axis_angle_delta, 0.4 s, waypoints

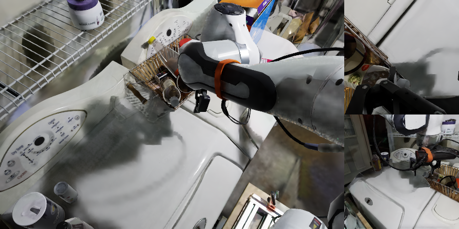R 410 -274 158, 12 7 -99, -69 73 -3, 83. Camera 175 163 790, 34 -46 -82, -79 -61 1

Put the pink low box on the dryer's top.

position: -4.9 -17.1 1.4; rotation: 0.09 0.06 -0.99 10.1; gripper: 8.3
